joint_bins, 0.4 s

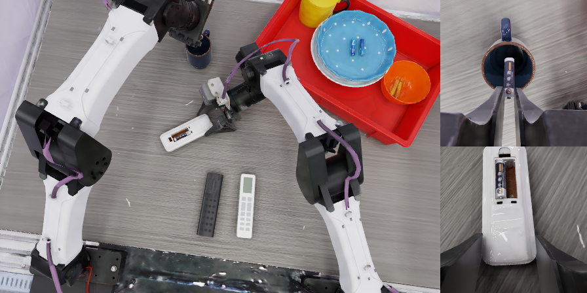R joints 29 157 133 -72 -70 -97, 365 66 20, -49 80 -34, 85 52 0, 49. L joints -20 139 137 -55 0 0, 534 106 134, 51 -19 -84, -35 -94 0, 9. Camera 145 1 756, 22 2 -98, 13 -99 0

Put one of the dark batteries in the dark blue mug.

128 127 126 129 128 128 100 128 140 137 124 128 128 0
